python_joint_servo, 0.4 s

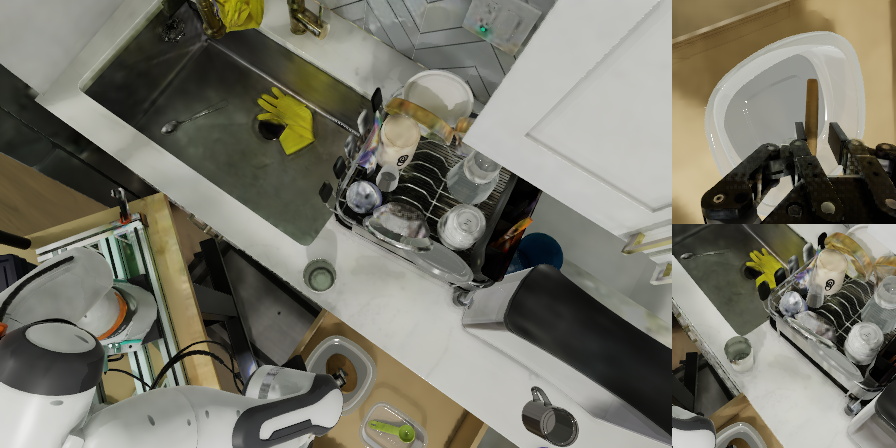R joints -70 28 30 -133 71 165 -37, 431 -322 99, 49 14 -86, 83 22 51, 27. Camera 473 -203 1171, 8 22 -97, 94 -34 0
arm.servo_j([-1.224, 0.492, 0.526, -2.319, 1.231, 2.878, -0.652])
arm.gripper.move(0.027)

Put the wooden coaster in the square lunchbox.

arm.servo_j([-1.045, 0.395, 0.339, -2.388, 0.971, 2.883, -0.365])
arm.gripper.move(0.028)
